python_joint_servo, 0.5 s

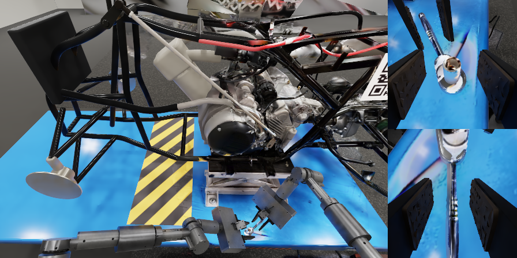R joints 107 -98 -82 -65 36 91 -121, 393 -280 19, -24 34 -91, 83 55 -1, 31. L joints 53 124 -26 -41 -50 9 25, 359 -224 37, 13 -80 -58, -99 -16 1, 46. Torso joints 13. Base. Camera 83 0 863, 74 -1 -68, -1 -100 0
right.servo_j([1.865, -1.709, -1.437, -1.141, 0.626, 1.595, -2.109])
right.gripper.move(0.031)
left.servo_j([0.921, 2.161, -0.449, -0.709, -0.869, 0.151, 0.442])
left.gripper.move(0.046)
torso.move(0.013)
base.move(0.000, 0.000, 0.000)

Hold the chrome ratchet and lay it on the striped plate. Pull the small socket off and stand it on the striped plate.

right.servo_j([1.868, -1.709, -1.438, -1.137, 0.625, 1.594, -2.115])
right.gripper.move(0.000)
left.servo_j([0.918, 2.164, -0.450, -0.708, -0.865, 0.153, 0.443])
left.gripper.move(0.000)
